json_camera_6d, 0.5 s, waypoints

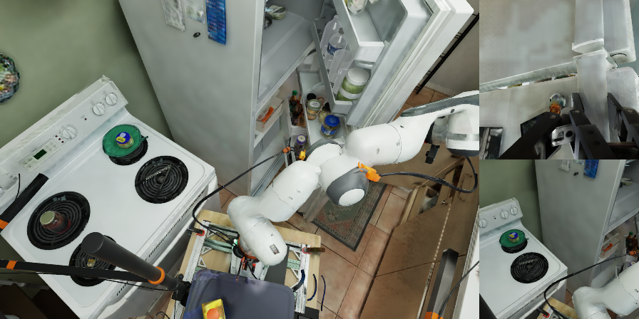R 555 -113 1003, -62 -12 78, -60 72 -36, 29. Camera 1138, 0 -51 -86
{"arm": {"position": [0.555, -0.113, 1.003], "rotation": [0.513, 0.688, 0.513, -0.598, 0.716, -0.361], "gripper": 0.029}}

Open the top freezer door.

{"arm": {"position": [0.568, -0.115, 1.004], "rotation": [0.501, 0.717, 0.484, -0.595, 0.692, -0.409], "gripper": 0.000}}
